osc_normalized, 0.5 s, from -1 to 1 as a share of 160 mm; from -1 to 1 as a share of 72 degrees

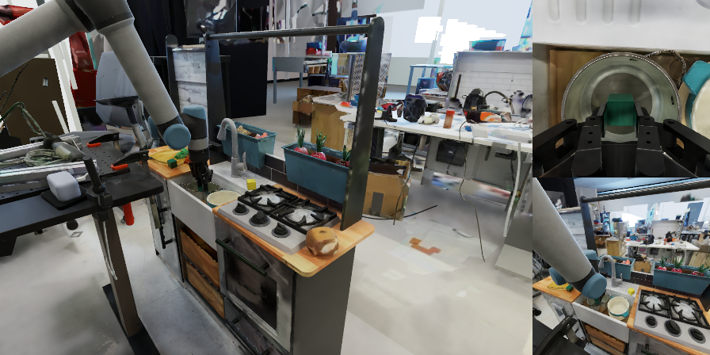R 625 11 -29, 1 0 -100, 9 -100 0, 27. Camera 154 -957 451, 58 71 -39, 77 -63 0

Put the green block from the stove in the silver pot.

[0.002, -0.001, -0.125, 0.001, 0.012, 0.000, 0.04]
